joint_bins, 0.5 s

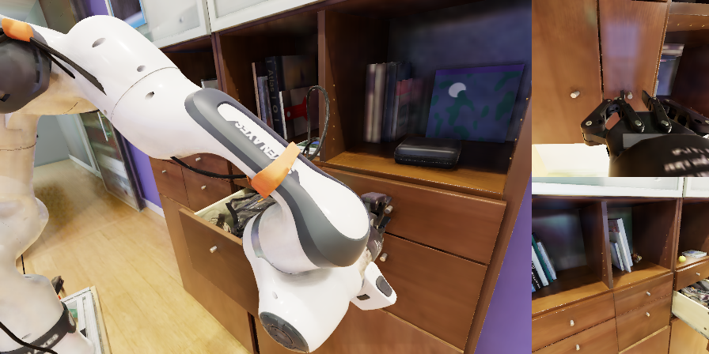R joints -26 25 -21 -117 123 105 -54, 639 -359 287, 98 18 1, -2 1 100, 44. Camera 175 -597 571, 54 75 -37, 79 -61 -9

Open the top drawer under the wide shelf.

129 128 127 128 128 128 128 3
